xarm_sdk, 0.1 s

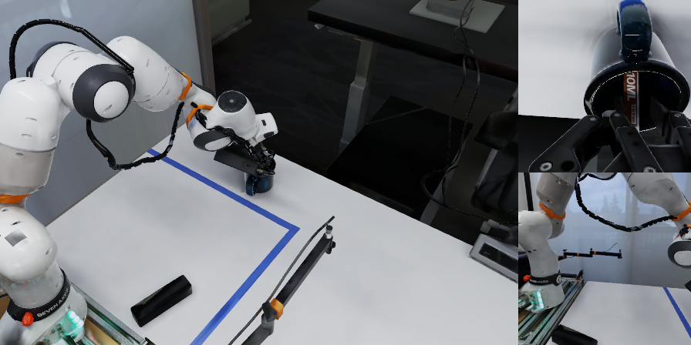R 689 -116 99, 40 3 -92, -8 100 0, 33. Camera -149 -704 1045, 59 41 -70, 57 -82 0
arm.set_servo_cartesian([689.4, -116.1, 99.5, 179.9, 23.5, -175.3])
arm.set_gripper_position(313)

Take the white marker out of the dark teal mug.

arm.set_servo_cartesian([698.6, -116.8, 88.8, 179.9, 23.8, -175.2])
arm.set_gripper_position(309)
